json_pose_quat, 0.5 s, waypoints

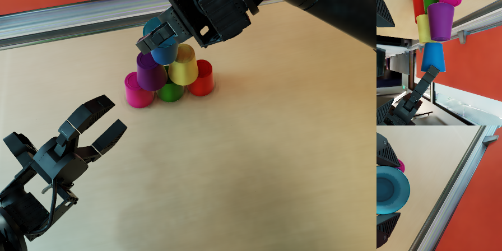R 568 12 247, 48 32 -82, 57 -82 1, 77. L 423 107 232, 57 -82 0, 0 0 100, 107. Camera 159 38 771, 35 -7 -93, -21 -98 0
{"right": {"position": [0.568, 0.012, 0.247], "rotation": [0.087, -0.909, -0.288, -0.289], "gripper": 0.077}, "left": {"position": [0.423, 0.107, 0.232], "rotation": [0.675, 0.674, 0.211, 0.212], "gripper": 0.107}}

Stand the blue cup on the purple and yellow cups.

{"right": {"position": [0.568, 0.012, 0.241], "rotation": [0.088, -0.910, -0.288, -0.285], "gripper": 0.108}, "left": {"position": [0.423, 0.107, 0.233], "gripper": 0.108}}
